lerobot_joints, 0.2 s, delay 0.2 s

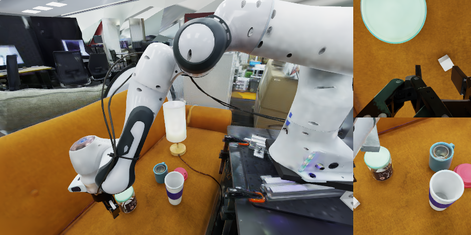R joints 1 78 17 -76 -29 149 -34, 633 185 136, -3 2 -100, -89 45 4, 47. Camera 279 424 732, 24 -85 -48, -97 -25 -4
{"j1.pos": 0.6, "j2.pos": 78.4, "j3.pos": 17.4, "j4.pos": -76.1, "j5.pos": -28.6, "j6.pos": 148.9, "j7.pos": -34.1, "grip.pos": 53}

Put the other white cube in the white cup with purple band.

{"j1.pos": 0.7, "j2.pos": 84.0, "j3.pos": 20.1, "j4.pos": -75.0, "j5.pos": -34.6, "j6.pos": 153.8, "j7.pos": -56.4, "grip.pos": 52}
